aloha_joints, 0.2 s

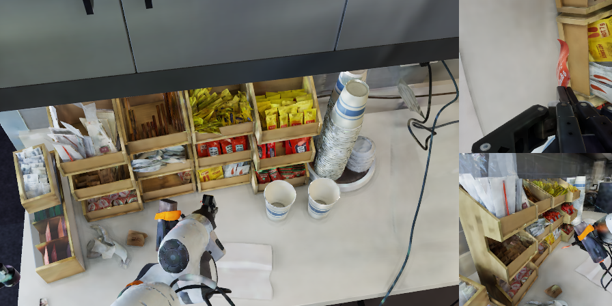R joints -77 -31 96 -156 29 191 108, 538 26 94, 64 -31 -70, 68 -19 70, 3. Camera -90 69 1323, 55 -8 -83, -14 -99 0
[-1.336, -0.547, 1.672, -2.717, 0.507, 3.328, 1.884, 0.03]

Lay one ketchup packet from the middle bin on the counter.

[-1.536, -0.528, 1.882, -2.724, 0.484, 3.448, 1.929, 0.00]
